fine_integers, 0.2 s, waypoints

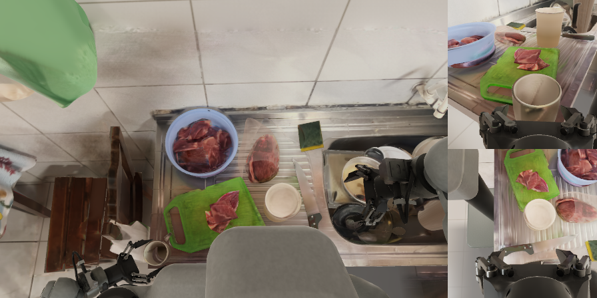R 232 -278 353, 1 26 -97, 100 -2 1, 89. L 137 221 53, 43 -75 -50, -87 -50 0, 89. Camera 61 17 1166, 35 0 -94, -1 -100 0
23217,-27831,35294,-21062,-20670,-2814,8870,13721,22050,5269,20360,-11807,11775,8880

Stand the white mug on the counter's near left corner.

23208,-27814,35301,-21076,-20668,-2798,8940,13020,23322,5776,20435,-11783,11763,8934
